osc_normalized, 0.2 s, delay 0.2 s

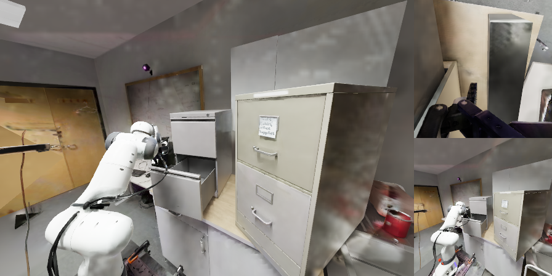R 608 461 246, 11 2 -99, -13 99 1, 88. Camera -86 -498 730, 81 54 -23, 54 -84 -5

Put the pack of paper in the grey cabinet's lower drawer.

[0.037, 0.012, -0.200, 0.003, 0.000, -0.001, -1.00]
